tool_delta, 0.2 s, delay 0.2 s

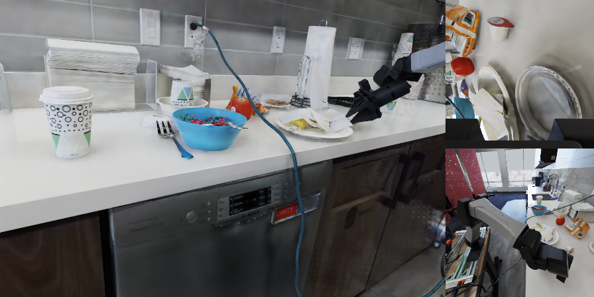R 427 196 893, -82 58 6, 58 82 4, 25. Camera 234, 3 35 94, 100 -8 0

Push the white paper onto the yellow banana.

R496492505500499500501
